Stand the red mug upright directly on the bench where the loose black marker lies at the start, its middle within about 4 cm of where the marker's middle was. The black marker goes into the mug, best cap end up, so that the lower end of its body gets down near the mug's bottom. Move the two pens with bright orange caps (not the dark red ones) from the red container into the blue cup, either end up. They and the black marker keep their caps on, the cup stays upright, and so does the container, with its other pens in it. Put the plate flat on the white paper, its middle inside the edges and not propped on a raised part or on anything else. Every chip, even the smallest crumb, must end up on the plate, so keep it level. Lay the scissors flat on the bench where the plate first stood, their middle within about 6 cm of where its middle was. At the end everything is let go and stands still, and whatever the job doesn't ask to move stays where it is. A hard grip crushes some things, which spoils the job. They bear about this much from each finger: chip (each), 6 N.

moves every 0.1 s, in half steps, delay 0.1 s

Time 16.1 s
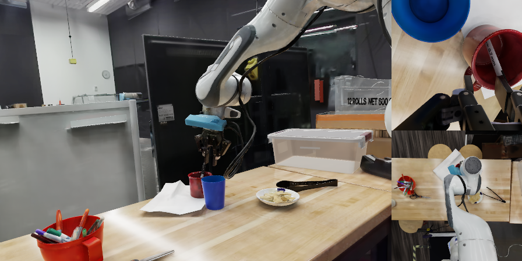C506 R511558483486598512416482551031e579445385

R500492483494498502500
R500492489
R502496493
hold
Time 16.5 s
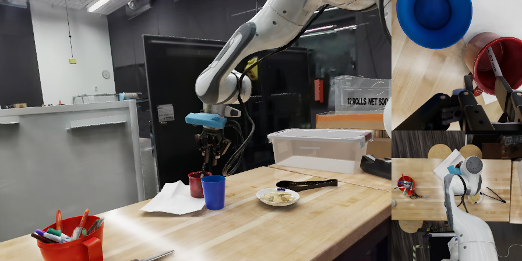C506 R511557481485599509416483551031e579445384

hold
hold
hold
hold
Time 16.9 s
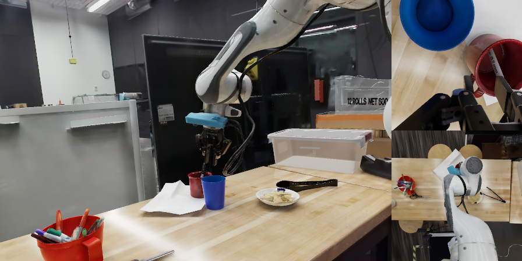C506 R511557480485599509416483551031e579445385

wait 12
R498518505
R494536506
R492558507
R489576510
R487586511
R486586513
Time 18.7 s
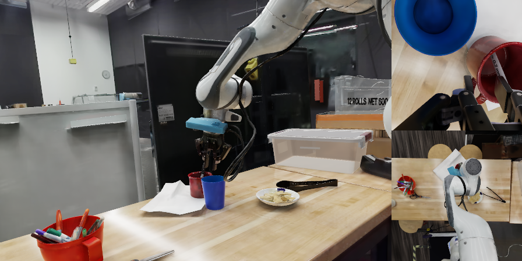C506 R510564481484598509416482551031e579447387

R488574513
R488558513
R490538514
R492522513
